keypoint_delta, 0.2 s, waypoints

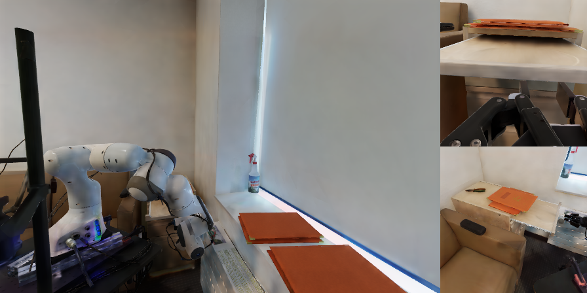R -225 602 1106, -38 1 93, 93 0 38, 34. Camera 546, 0 11 99, 100 -3 0

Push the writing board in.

R491499524505498505515498503
